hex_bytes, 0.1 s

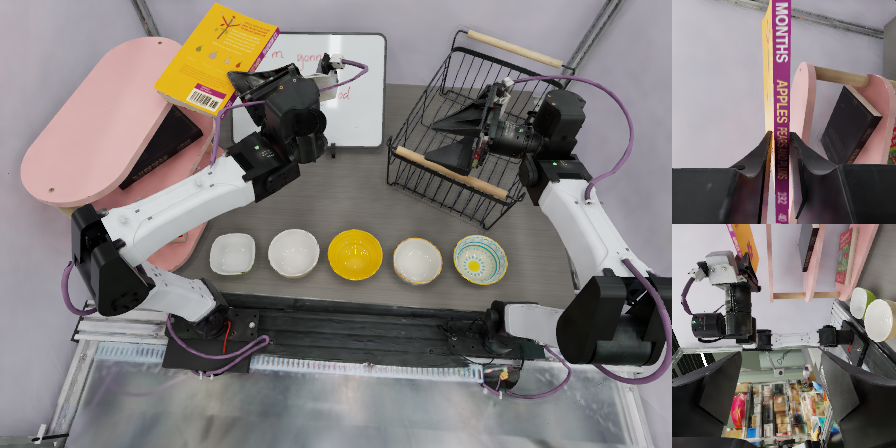R 178 539 450, -93 7 35, 8 100 2, 78. L -159 466 513, -48 1 88, 18 98 9, 13. Camera 887, 0 89 46, 100 0 0

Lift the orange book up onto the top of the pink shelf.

80080080080080080018377982786C80B7B6882FFF
